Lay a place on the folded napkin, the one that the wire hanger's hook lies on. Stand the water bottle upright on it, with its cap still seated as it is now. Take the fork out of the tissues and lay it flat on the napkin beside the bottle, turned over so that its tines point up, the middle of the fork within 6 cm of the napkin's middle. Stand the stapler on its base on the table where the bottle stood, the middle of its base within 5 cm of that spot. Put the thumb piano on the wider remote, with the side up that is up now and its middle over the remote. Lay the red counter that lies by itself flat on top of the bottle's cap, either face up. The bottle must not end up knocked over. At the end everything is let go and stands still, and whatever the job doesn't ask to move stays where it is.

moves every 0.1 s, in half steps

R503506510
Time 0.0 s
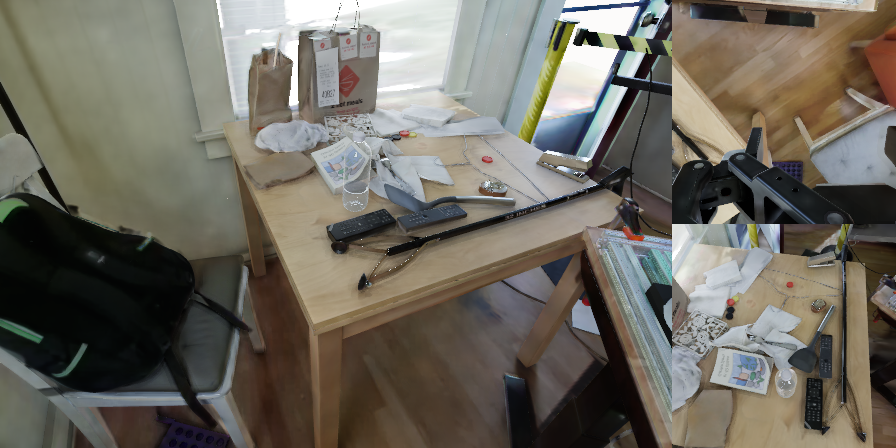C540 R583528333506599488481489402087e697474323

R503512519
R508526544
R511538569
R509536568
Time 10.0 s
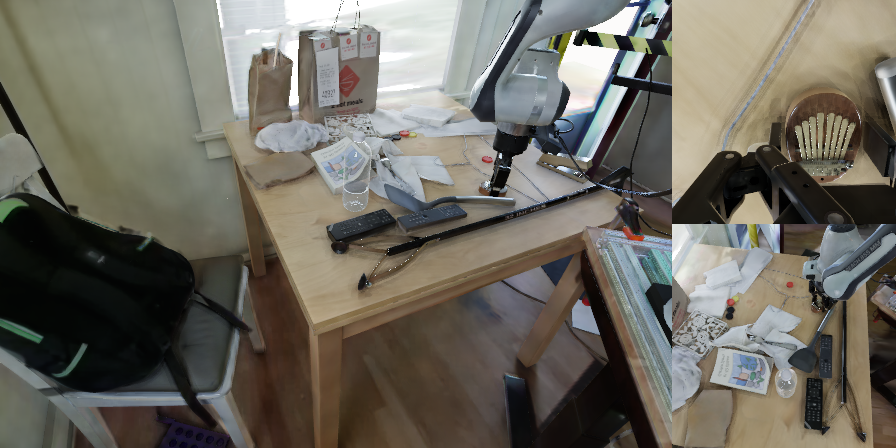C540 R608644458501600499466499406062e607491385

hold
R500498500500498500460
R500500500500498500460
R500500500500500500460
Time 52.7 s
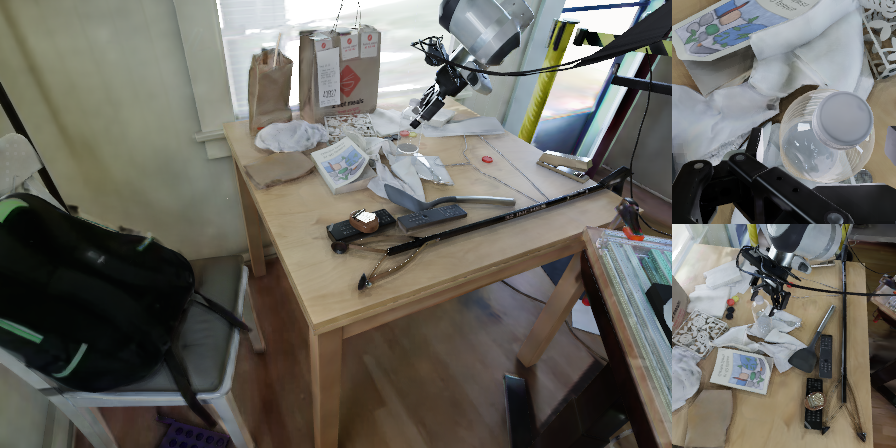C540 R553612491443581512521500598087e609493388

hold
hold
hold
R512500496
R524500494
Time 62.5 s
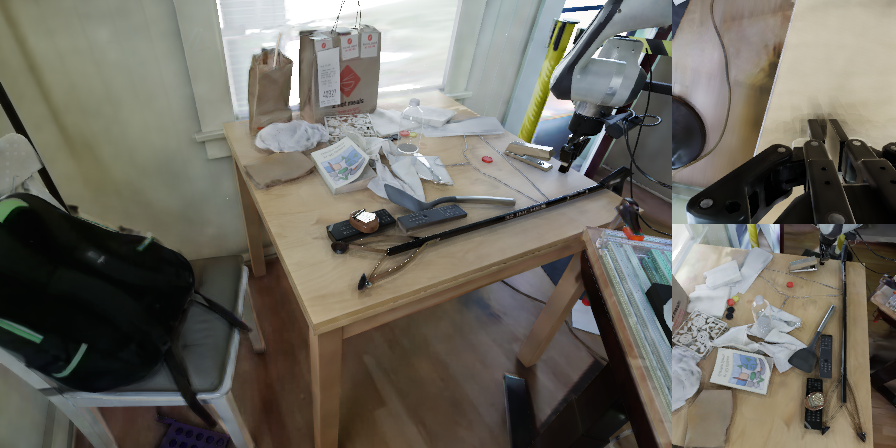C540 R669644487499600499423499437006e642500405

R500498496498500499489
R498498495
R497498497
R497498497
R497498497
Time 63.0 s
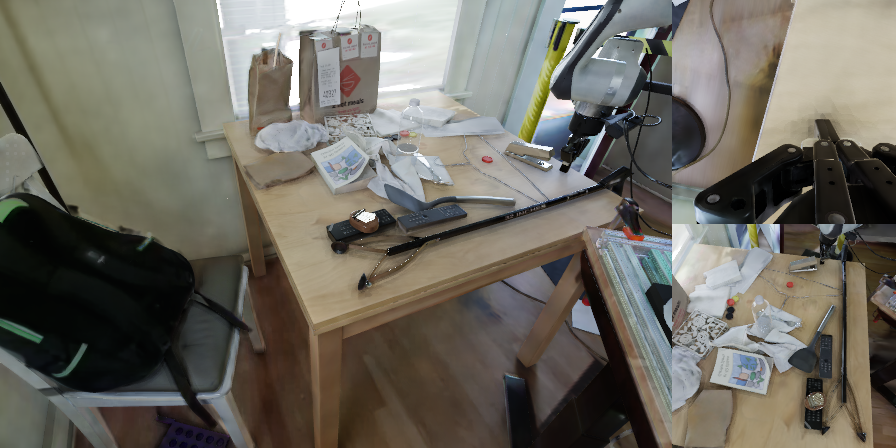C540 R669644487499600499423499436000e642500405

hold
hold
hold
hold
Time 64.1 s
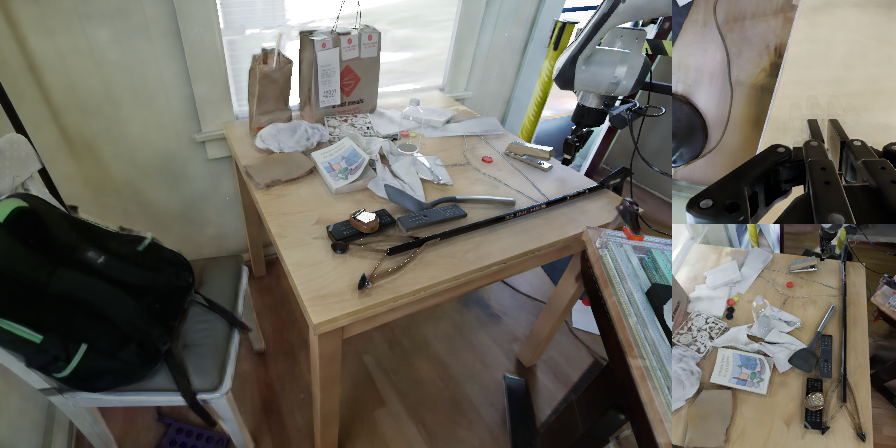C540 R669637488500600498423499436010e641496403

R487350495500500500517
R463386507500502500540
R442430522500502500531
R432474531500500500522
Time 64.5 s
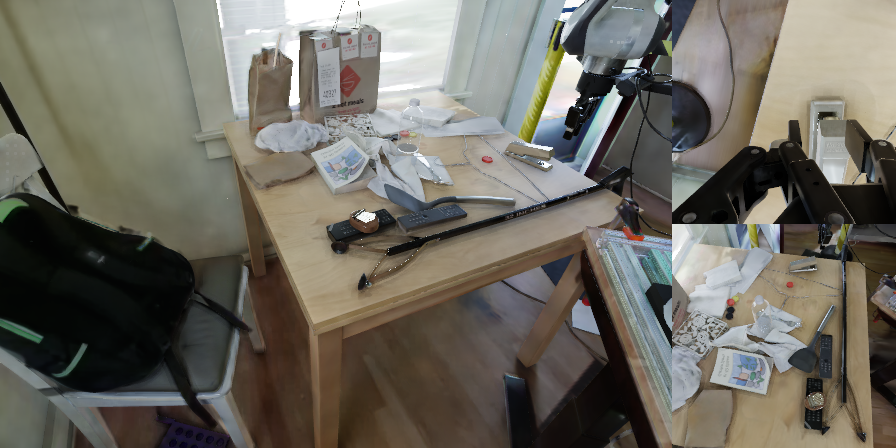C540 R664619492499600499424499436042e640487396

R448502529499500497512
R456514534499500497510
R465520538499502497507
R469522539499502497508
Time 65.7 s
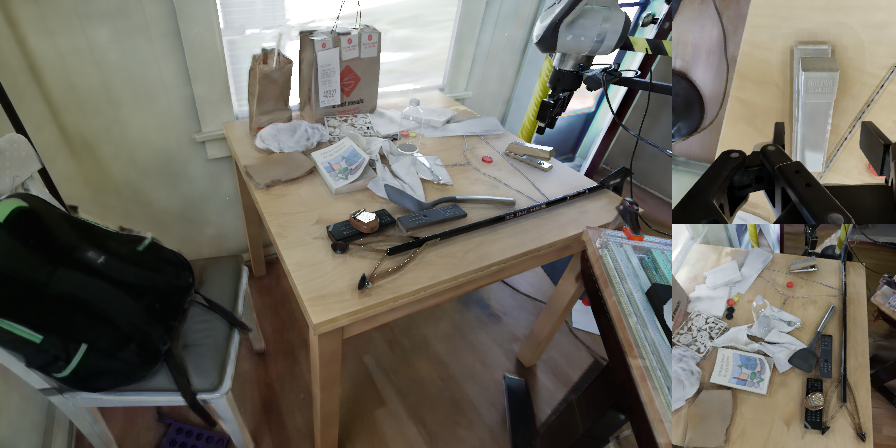C540 R651620500500600498424499435058e635493400

R485514520
R491514516
R495514513
R498512510
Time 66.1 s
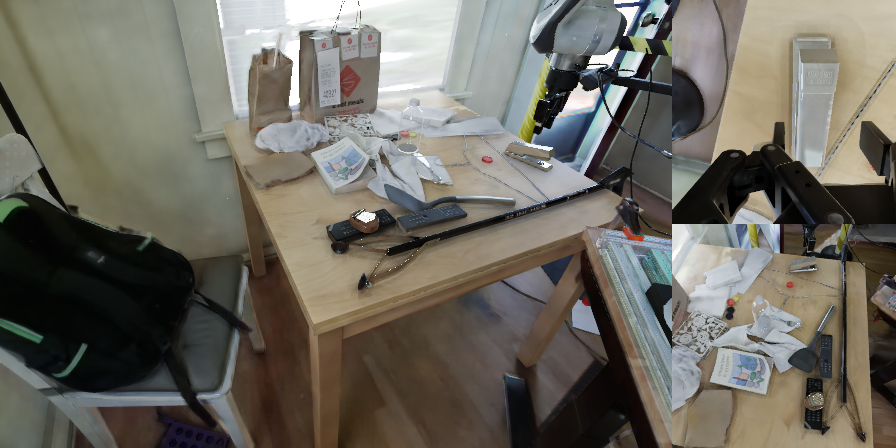C540 R650621501500600498424499435058e634494400

R498512510
R498510510
R497510507
R500508506
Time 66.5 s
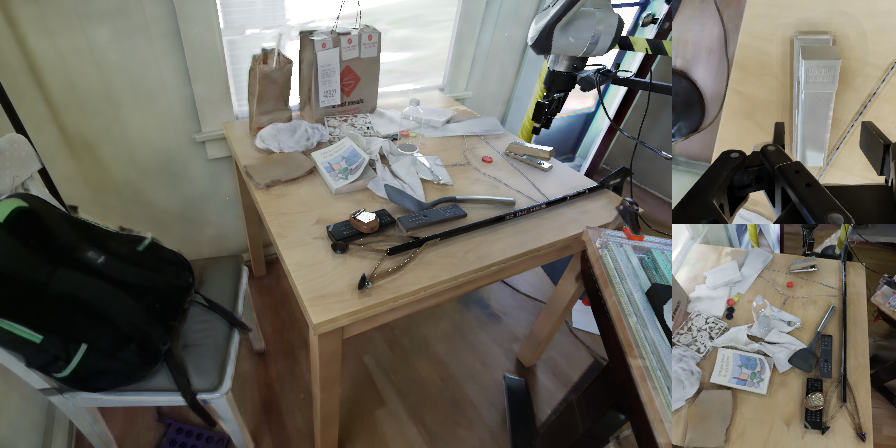C540 R649622502501600498424499436058e634495401

R500504504
R503500503
hold
hold
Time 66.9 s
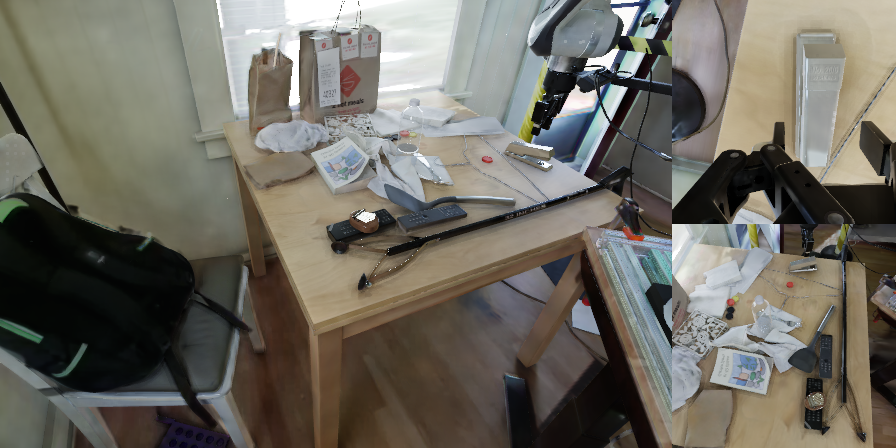C540 R650622502500600498423499436058e634496402

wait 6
R499508497
R497518497
R495544496
R493568495
R496562499
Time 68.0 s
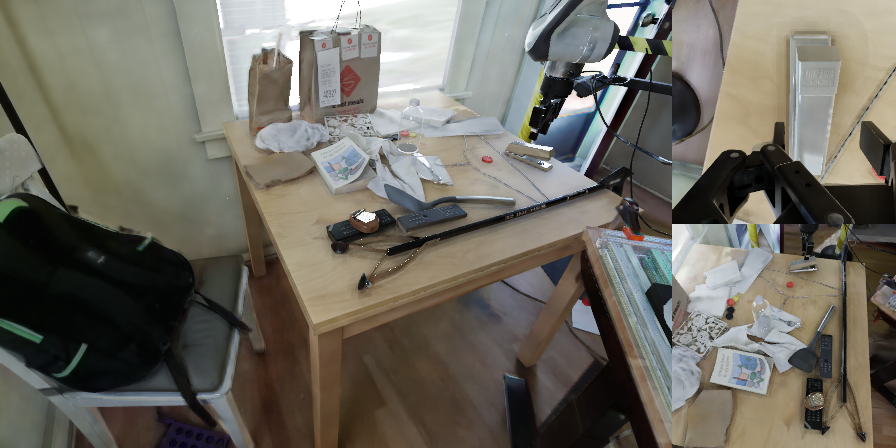C540 R648627501500600497424498435058e634497403

R500566504
R501560509
R501554513506502502500
R500548515506502502500
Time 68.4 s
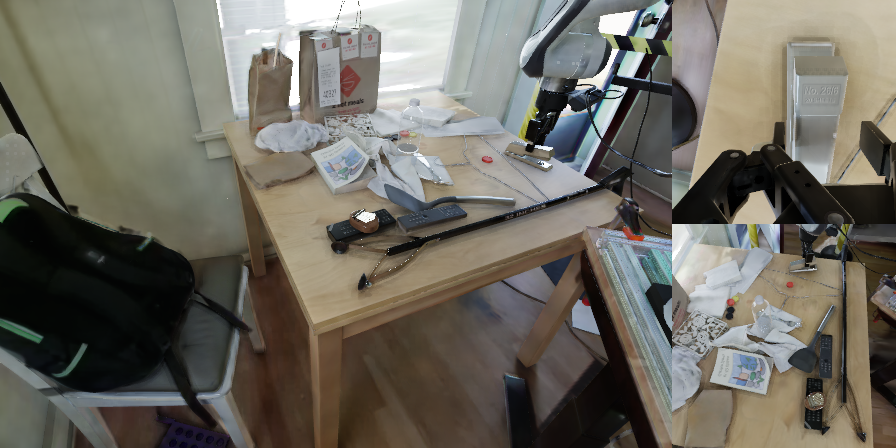C540 R649635500501600496424498435058e634502405

R500544517506502502500
R498538516506502502500
R498528516506502502500
R498524516505504504500
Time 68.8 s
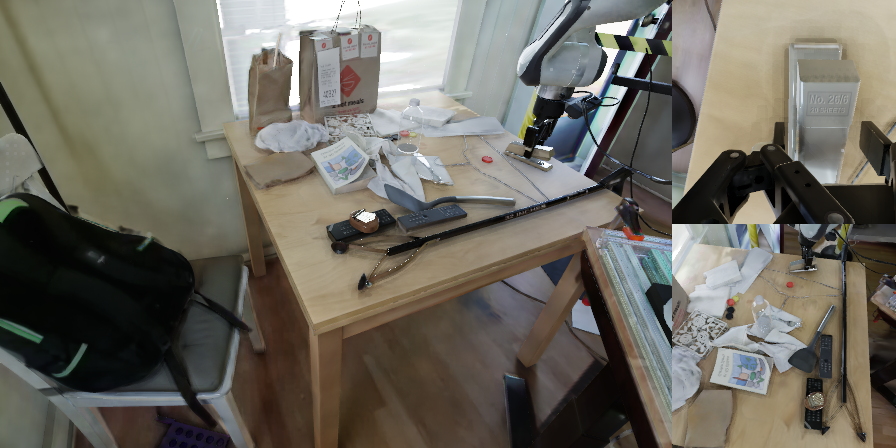C540 R649639500502600496424499435058e634505406

R498522516507504505500
R498522514507504505500
R498522514506502502500
R499524513506502502500
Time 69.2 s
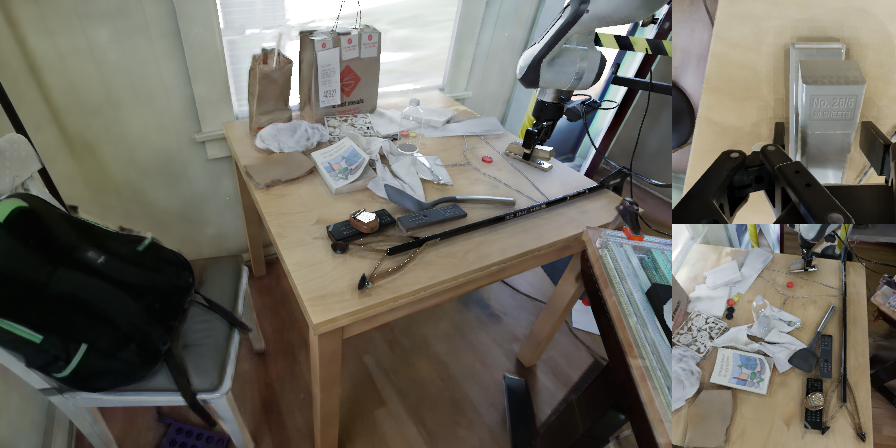C540 R649641500501600496424498435058e635506407

R497520514506502502500
R498518514506502502500
R498514514506502502500
R498512514506502502500
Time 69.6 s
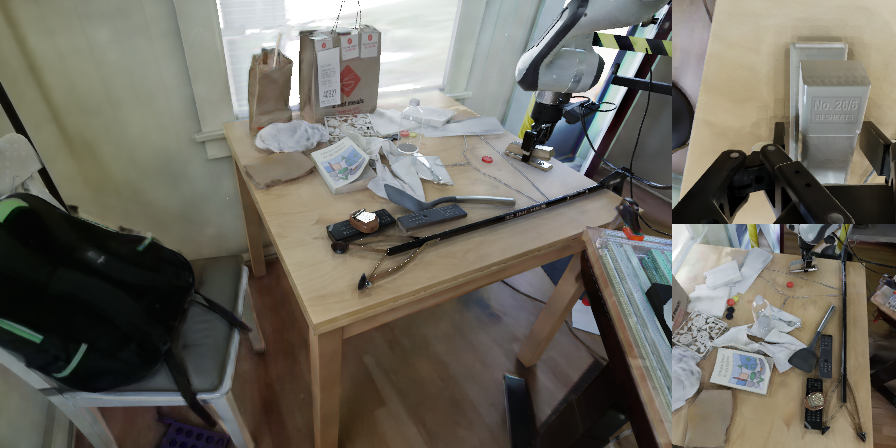C540 R649643500501600496424498435058e634507407

R498510514506502502500
R499510513506502502500
R498508510
R500506506
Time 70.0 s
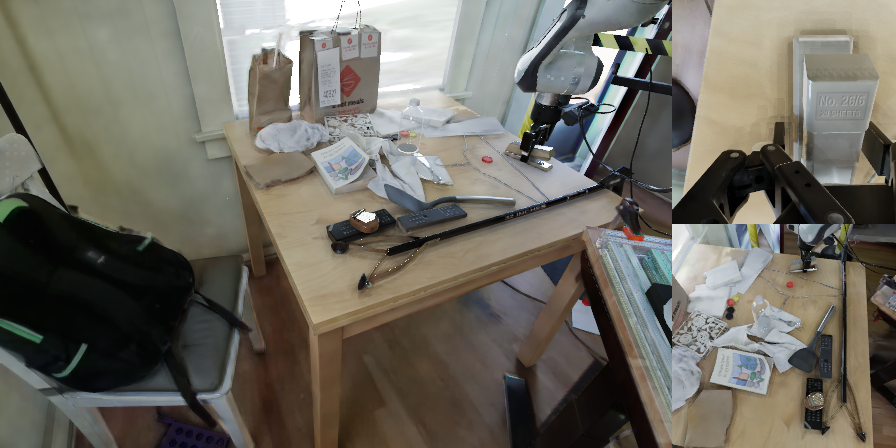C540 R648644501501600498423499437058e634508408

R500504504
hold
R500498500500498500460
R501498498500498500460
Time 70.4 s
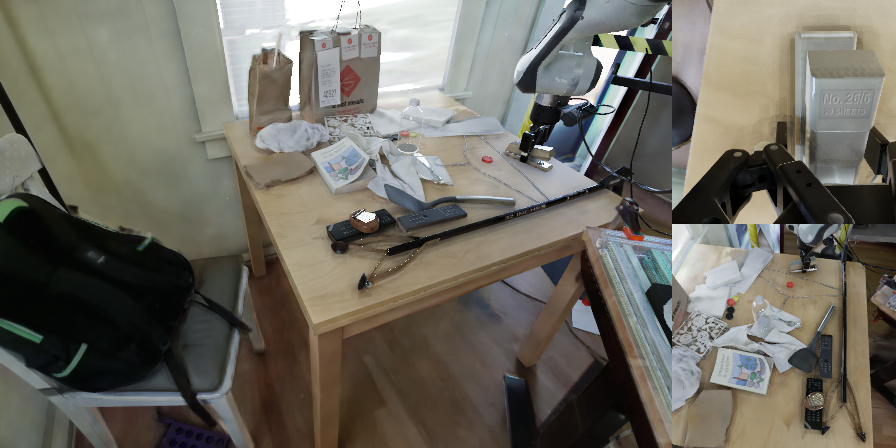C540 R648644502500600499423499436050e634508408

R501498498500498500460
R501498498500498500460
R501498498500500500461
R501498498500500500461
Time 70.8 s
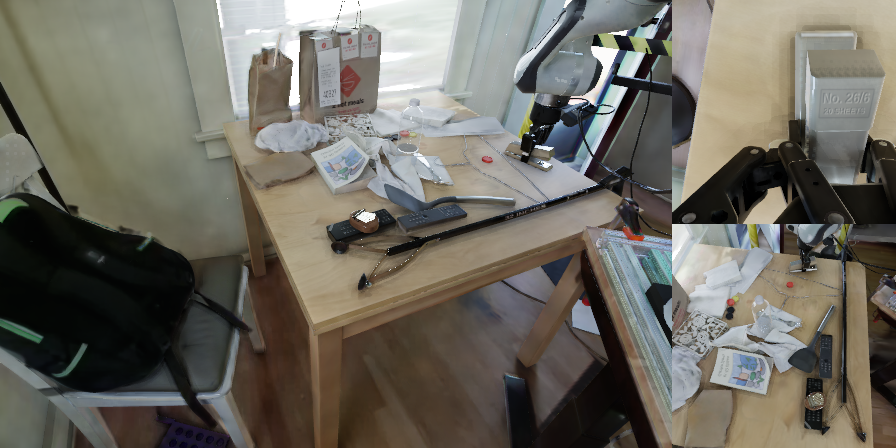C540 R648644502500600499423499436038e634508408

R501498498500500500461
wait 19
R501486498
R501476498
R496442499
R491410496500498500490
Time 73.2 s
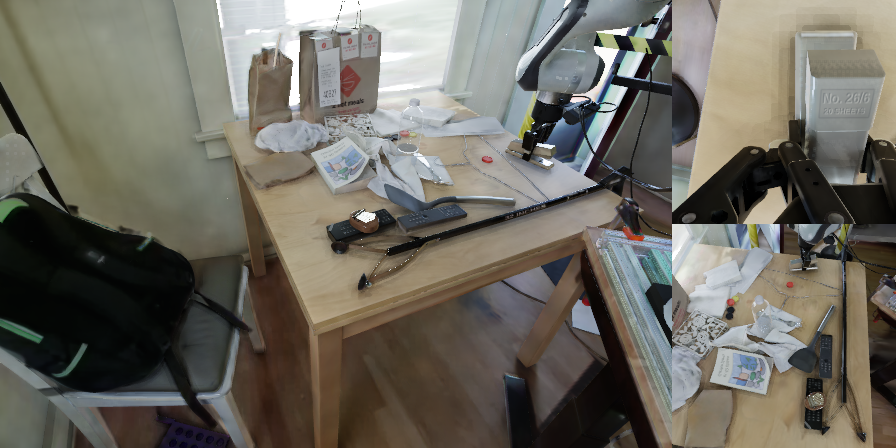C540 R649641502500600500423500436038e634506407

R465384480497492501490
R440370461496488500490
R419398444494484498490
R412430435495484496490
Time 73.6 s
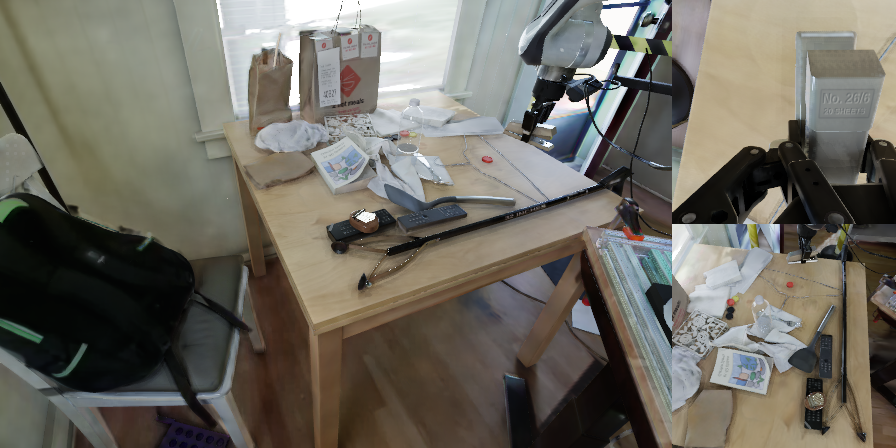C540 R640626500498600501427499432038e632495401

R414460429495486496490
R443480445496492494490
R448488453499492493490
R446492457500492494490
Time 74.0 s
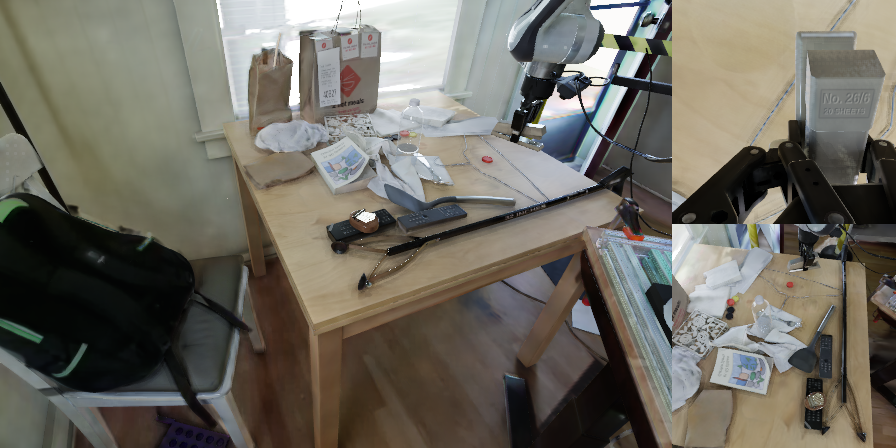C540 R629623492497600498432497427038e628489395

R434492456500492494490
R442490466500494494490
R436488466500492494490
R431488464502492494490
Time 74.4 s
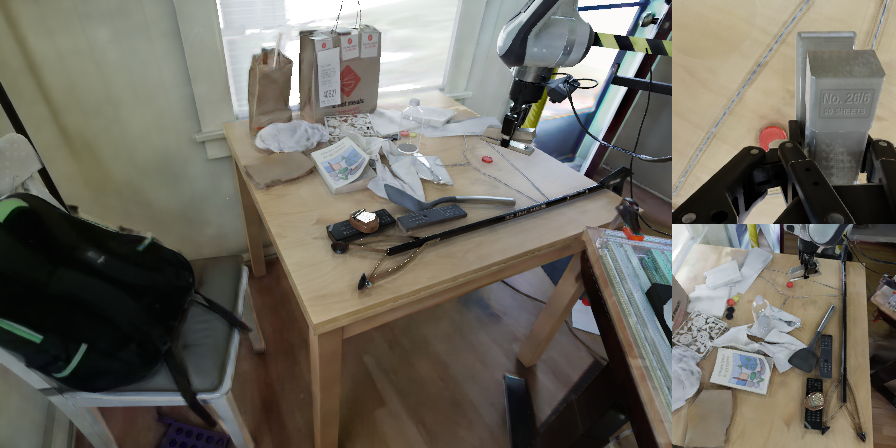C540 R620623485498600498436497423038e625487392

R423488461501490496490
R437488468501494496490
R435488468501494496490
R432488464502492494490
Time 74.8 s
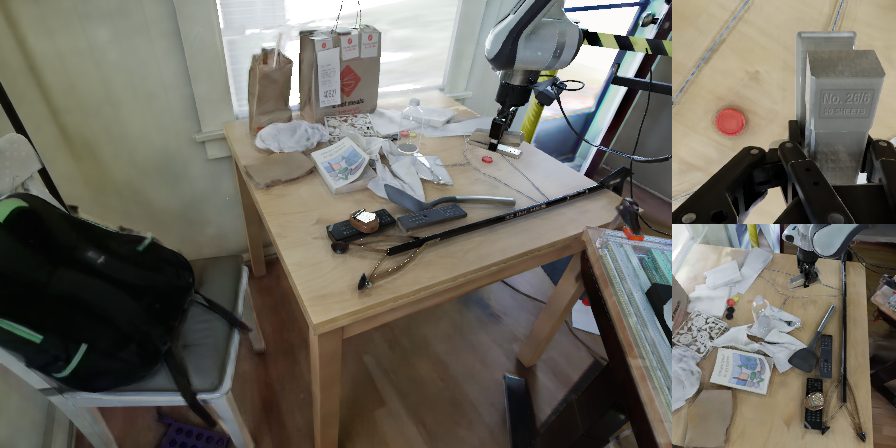C540 R609623480498600498441497420038e622484389

R423488461502490494490
R437490468502494494490
R433490469501492496490
R433490469503492497490
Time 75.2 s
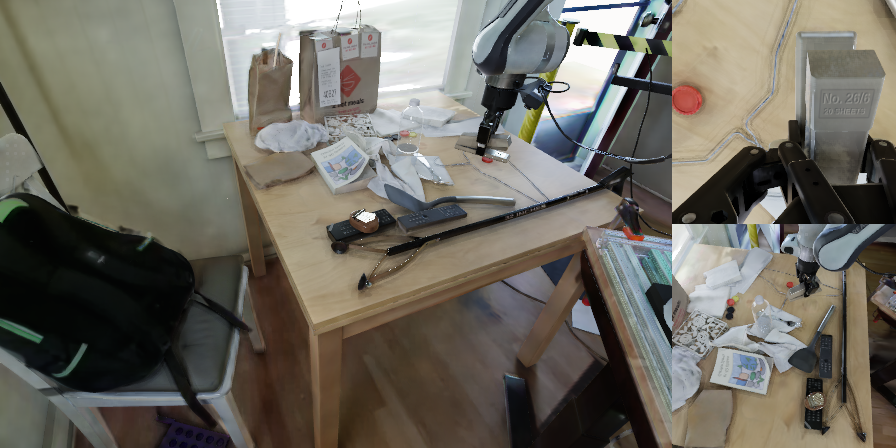C540 R599623474499600497446497416038e619483385

R424488463503490497490
R440488472503494497490
R435488469501492496490
R431488468502492494490
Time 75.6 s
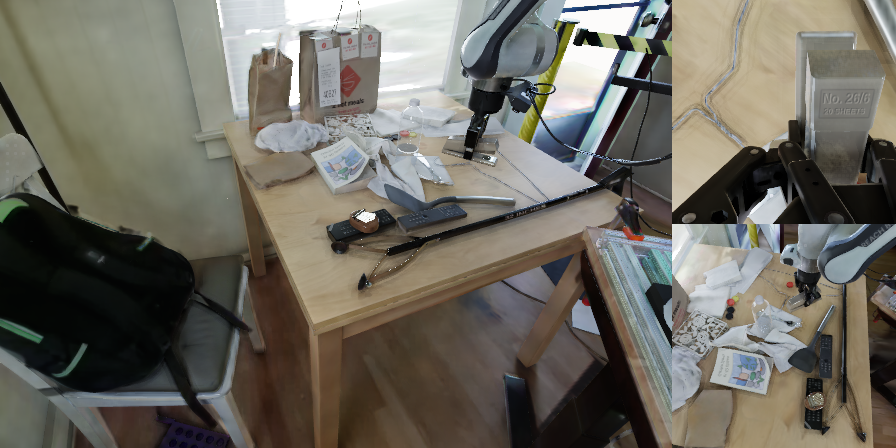C540 R589623468498600497451497413038e616482383

R422490464502490494490
R436490472503492497490
R431490472503492497490
R429490472503492497490
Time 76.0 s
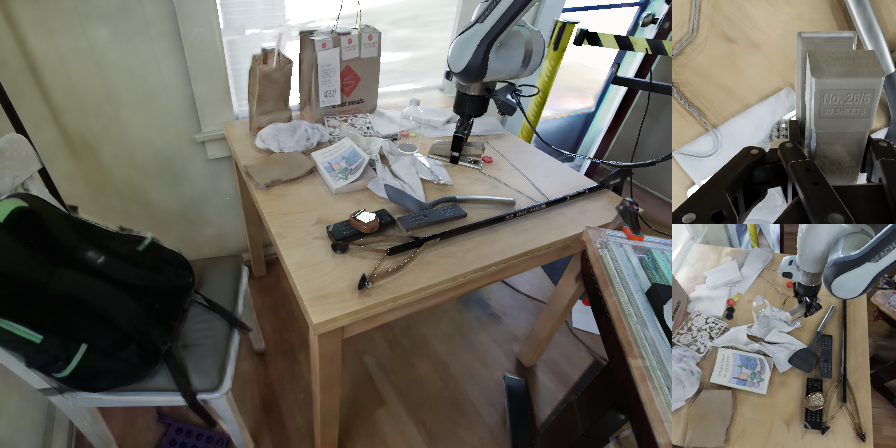C540 R578623462499600497457497410038e613481380

R421490471503490497490
R434490478503494497490
R429492478504492495490
R424492480504492495490
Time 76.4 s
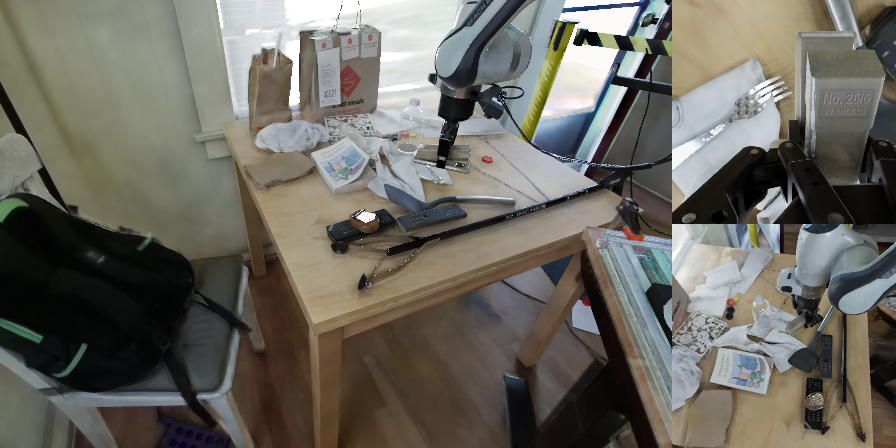C540 R568623456499600497463497407038e610481378

R413492480504490495490
R426492490503494497490
R421492492503494497490
R418496495501492496490
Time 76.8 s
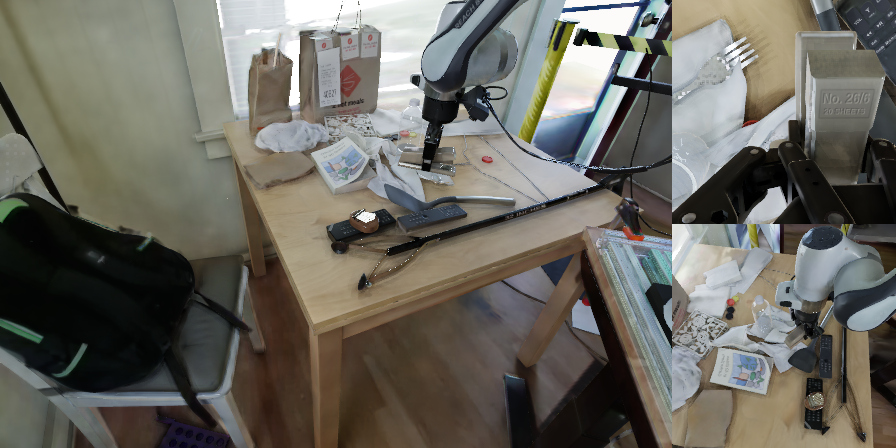C540 R558622452498600498469498405038e607481375

R408498493502492494490
R423502497500494494490
R418506495500494494490
R413508495500494494490
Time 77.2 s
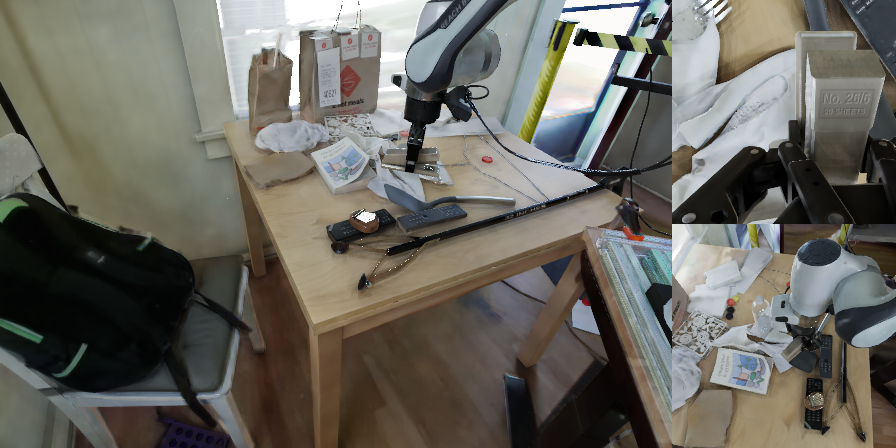C540 R547621448498600498475498403038e604483374

R405508494500492494490
R421508498500496494490
R417508497502496494490
R413508495503496493490
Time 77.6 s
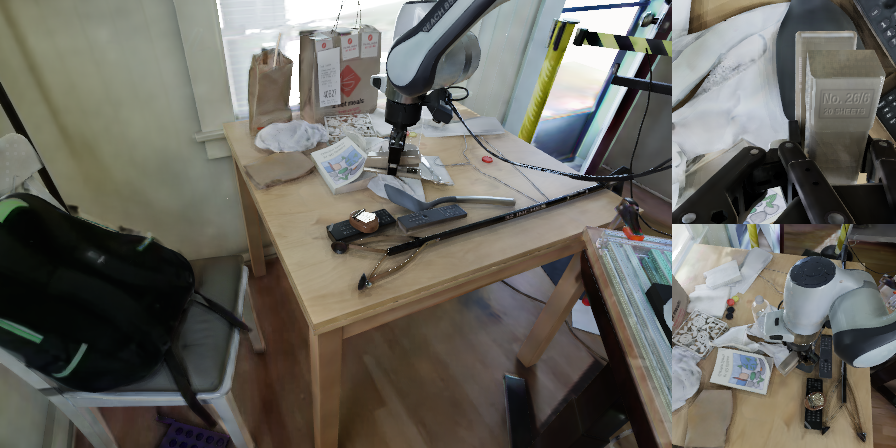C540 R536621445498600498480498402038e600486374

R404508492501494492490
R420508496501496492490
R419522498502496494490
R418536500502496494490
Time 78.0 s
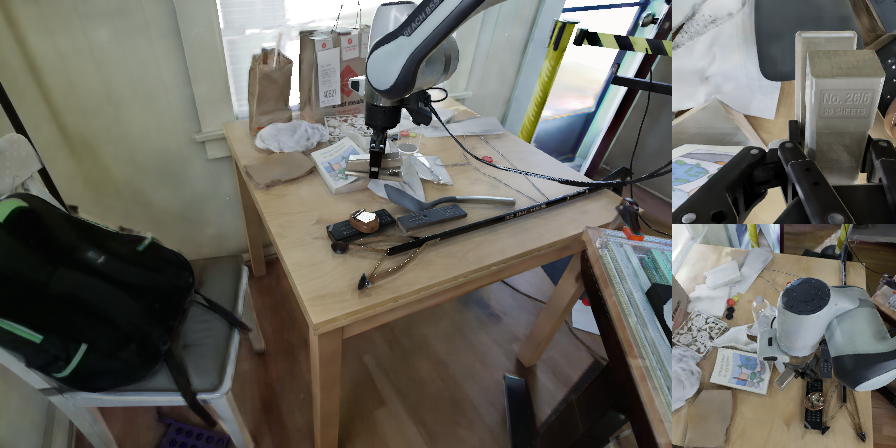C540 R524622441498600498484498401038e596490373

R421542498502496494490
R426558501501498492490
R435568502503500493490
R451558508503502493490
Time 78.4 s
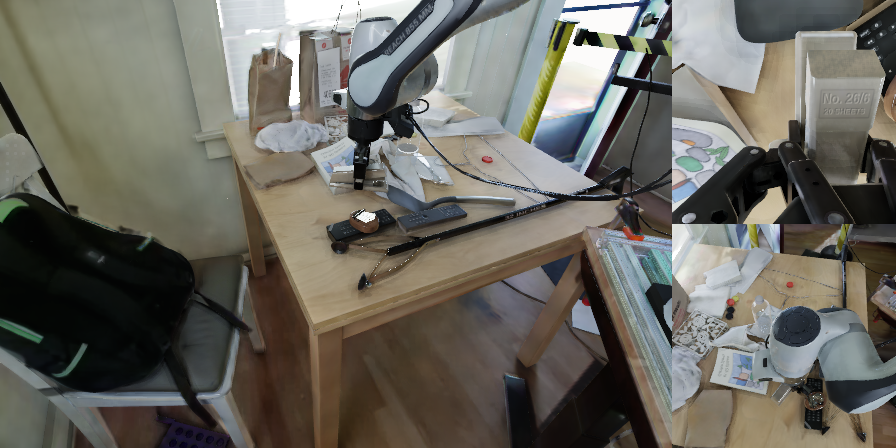C540 R516628439498600498488498401038e591496374

R463558511502504494490
R471554514502504494490
R476540516504504495490
R479538515503504497490
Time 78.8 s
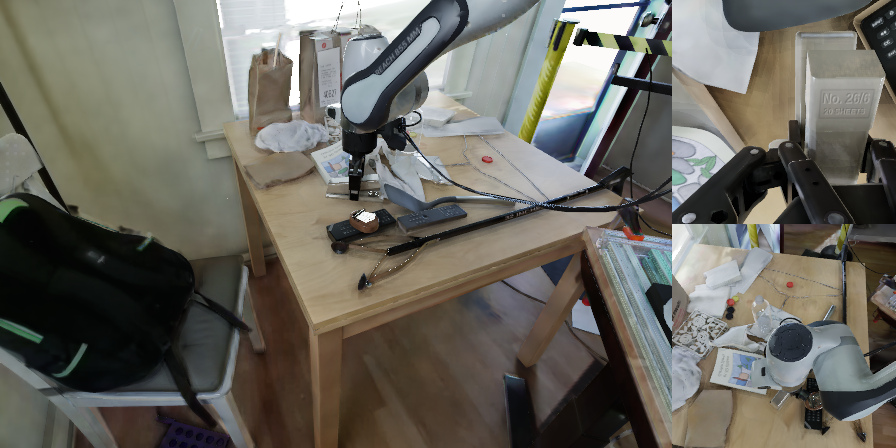C540 R514635438500600497488497401038e588502375

R479536515503504497490
R480530513503504497490
R480528513505504498490
R480528513505506498490
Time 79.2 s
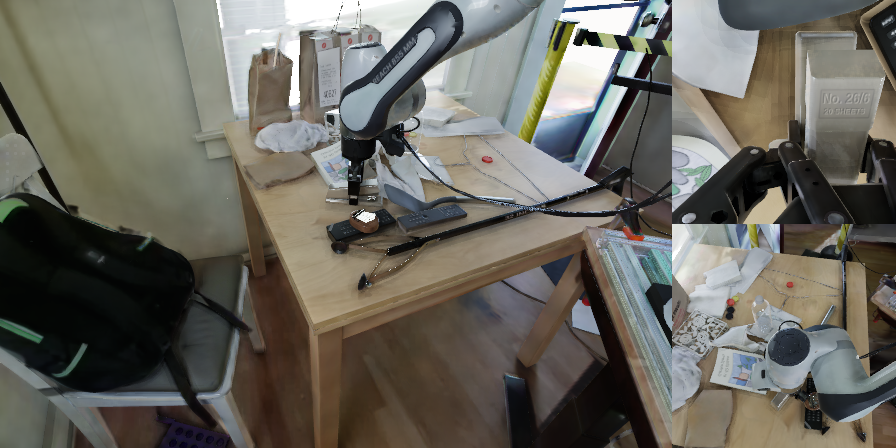C540 R514639438500600497488497401038e587504376

R480524513504506500490
R480524513505504498490
R480524511
R482522512
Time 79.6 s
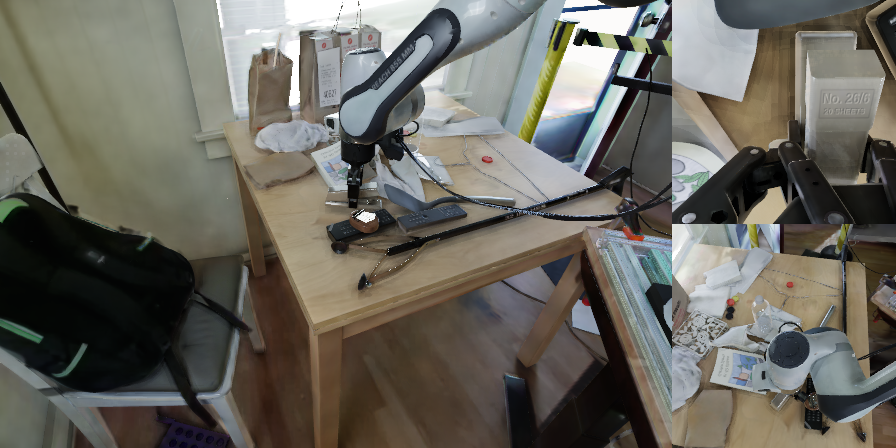C540 R514641439500600497488497401038e587506376

R482522512
R482518512
R482516512
R482512512
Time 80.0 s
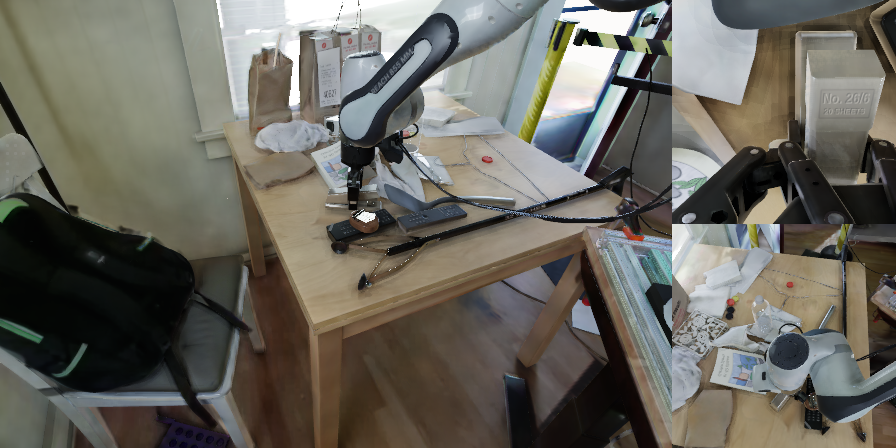C540 R514642439500600498488498401038e586507377

R482510512
R482510512
R482510512
R484510509
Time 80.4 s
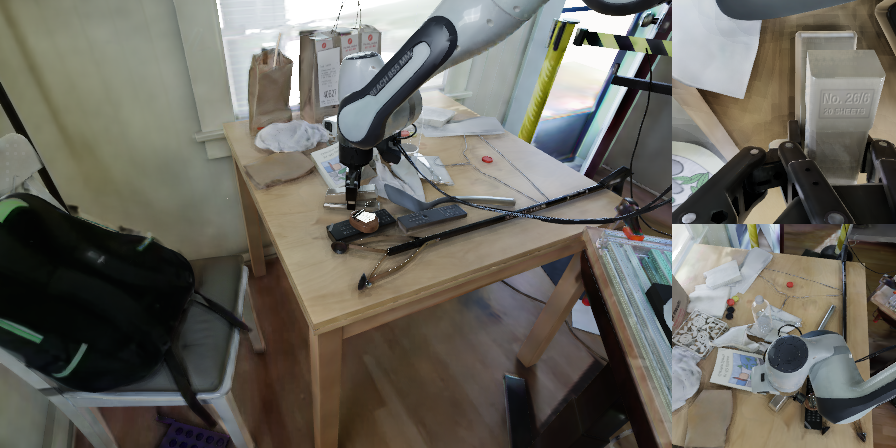C540 R513643439501600499488499401038e586508377

R489508506
R494504504
hold
hold
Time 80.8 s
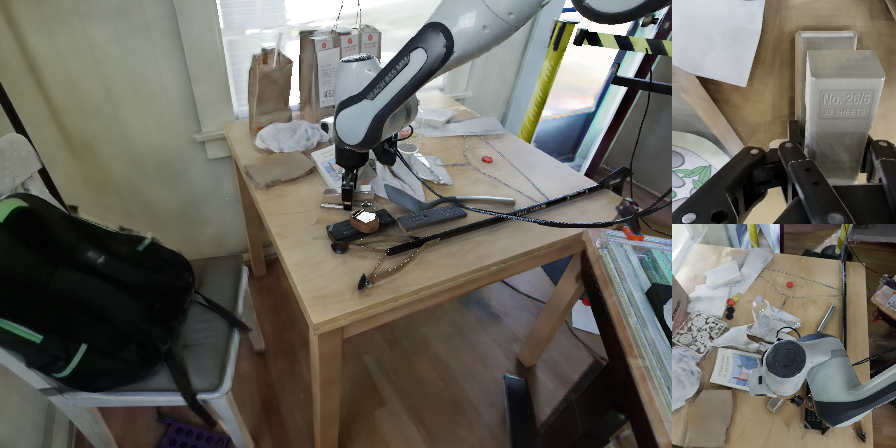C540 R511644440501600500486500401038e585510377

R505498498
R508498497
R507498499
R505500498
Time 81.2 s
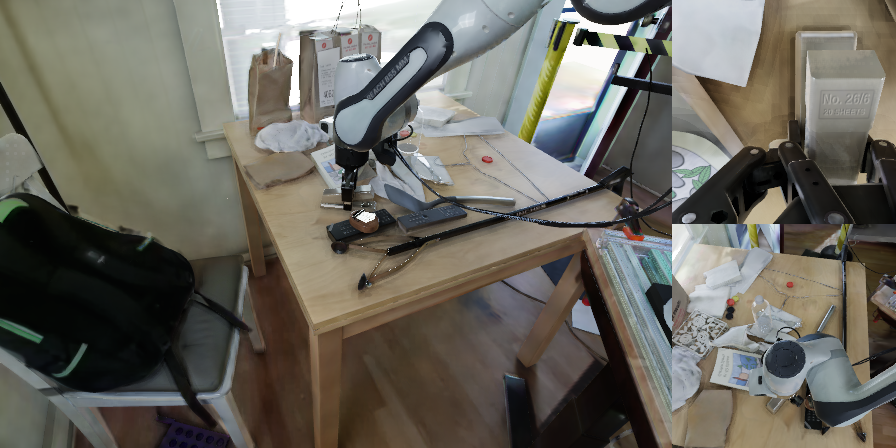C540 R511644440501600500486500401038e585510377

R505500498
R505500498
R505500498
R505500498
R505500498498500499519
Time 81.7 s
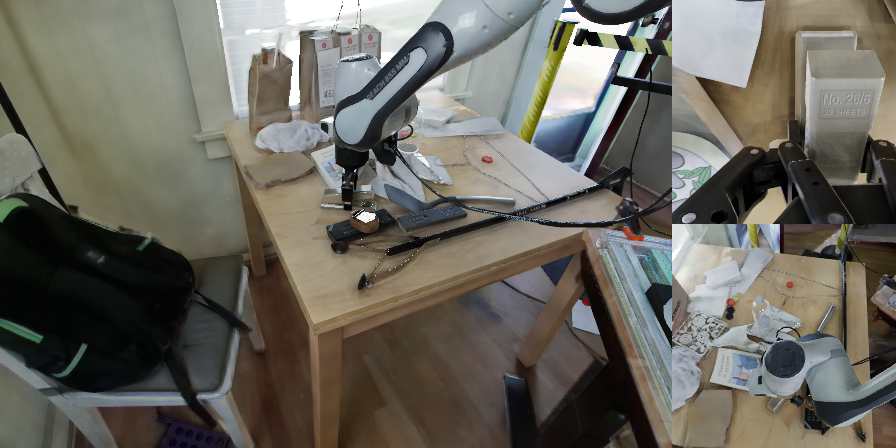C540 R511644440501600500486500401038e585510377

R505500498498500499519
R505500498498500499519
R501498498499500502513
R496498499
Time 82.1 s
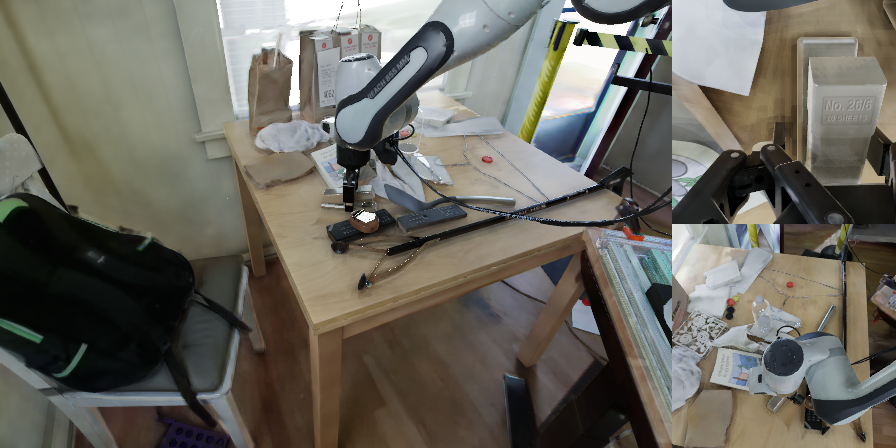C540 R512644441502600499486499401057e585510377

R495498496
R495498496
R496498499
hold
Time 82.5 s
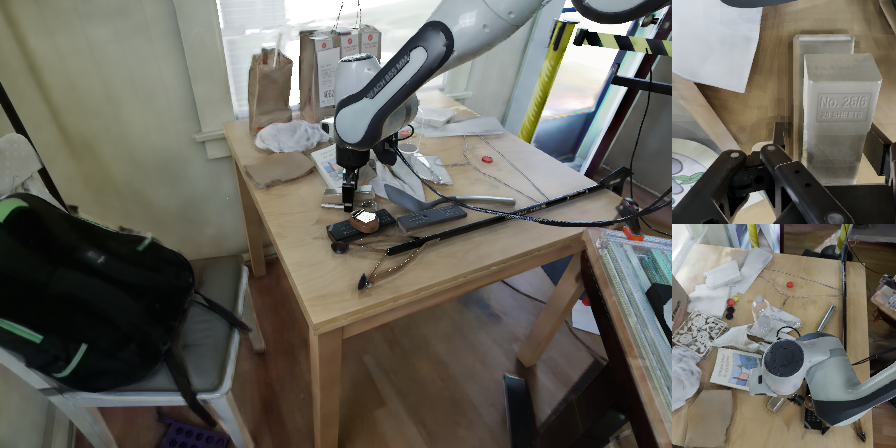C540 R512644440501600499486499401057e585510377

hold
hold
hold
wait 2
R501488498
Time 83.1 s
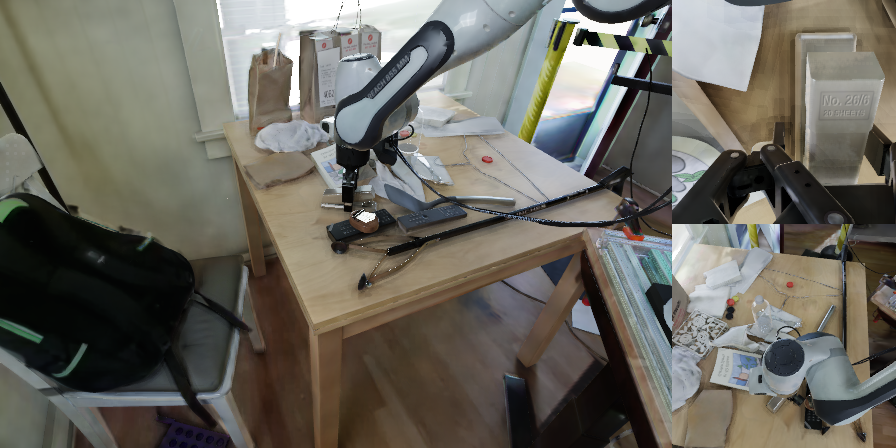C540 R512644440501600499486499401057e586509377

R501476498
R501442498
R503412497
R518380499
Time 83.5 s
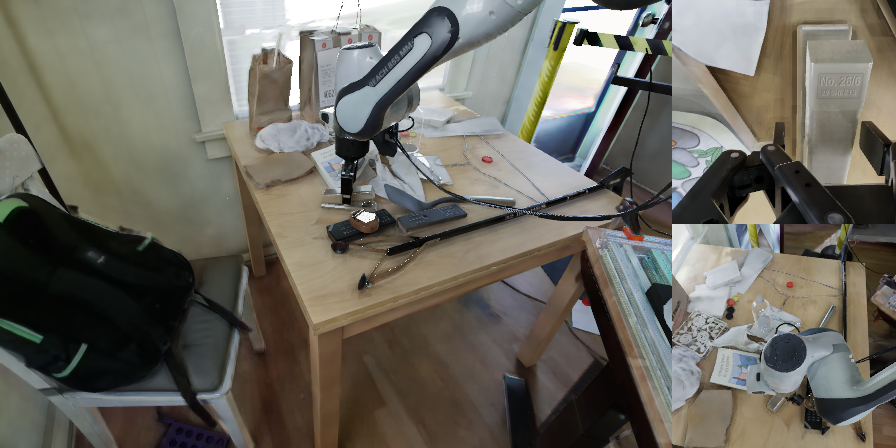C540 R510636441499600500486500401057e587505376

R535360499
R566384507
R592418513498500495500
R608452515499500493500
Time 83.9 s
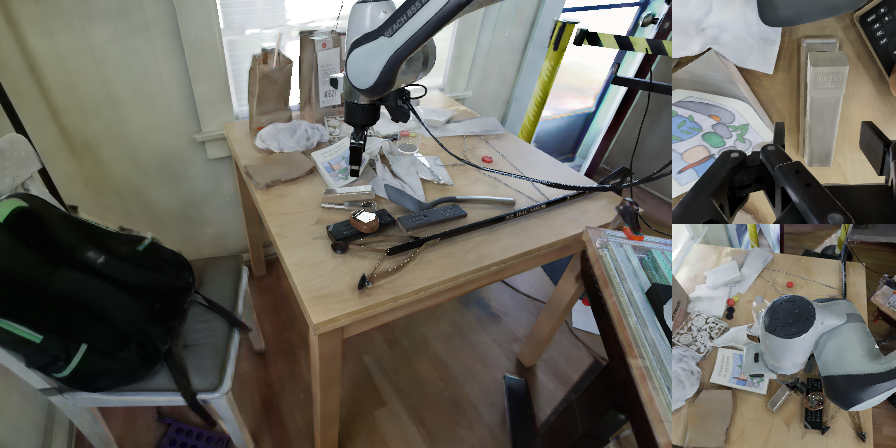C540 R517619443498600499486499401057e594493374

R589478510499500493500
R584492512
R584496516
R592498522
